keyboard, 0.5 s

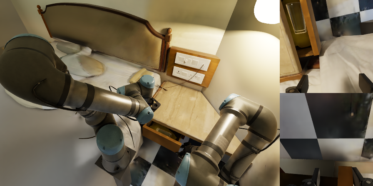R 302 1044 475, -39 81 43, -58 15 -80, 54. L 16 717 561, -6 100 6, -65 0 -76, 81. Camera 1044, 0 68 74, 100 0 0

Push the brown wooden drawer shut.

R> d12 w26 i5 e4 l3 x1 L> x1
